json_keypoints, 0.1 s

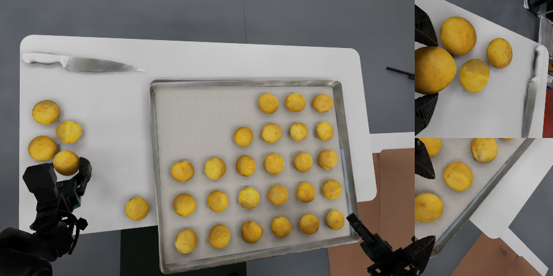R 267 -459 123, 35 -35 -87, -71 -71 0, 83. L 476 406 42, 62 12 -77, 20 -98 1, 67. Camera 449 196 857, 11 -23 -97, -2 -97 23
{"right": {"points": [224.0, -417.1, 227.3, 302.9, -423.2, 123.5, 230.2, -495.7, 123.3]}, "left": {"points": [401.1, 391.8, 134.4, 484.6, 363.3, 42.0, 467.4, 449.0, 41.4]}}

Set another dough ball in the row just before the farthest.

{"right": {"points": [224.0, -416.9, 227.3, 302.9, -423.0, 123.4, 230.2, -495.4, 123.2]}, "left": {"points": [403.2, 393.7, 163.9, 487.4, 367.1, 72.2, 470.8, 450.4, 72.1]}}
